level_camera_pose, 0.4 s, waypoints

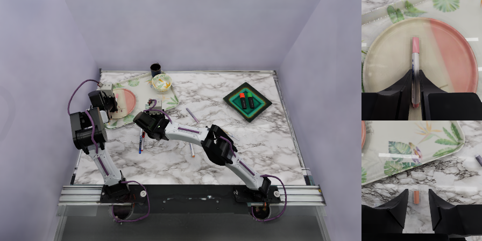R -111 902 526, -3 51 86, 100 -4 5, 38. L -365 928 647, 4 49 87, 100 -3 -3, 13. Camera 966, 1 87 50, 100 -1 0
R472725382497551586600496505038 L409732412504549587600497497013

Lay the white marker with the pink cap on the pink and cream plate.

R472725381497552586600497506039 L407734411499552585600499501000
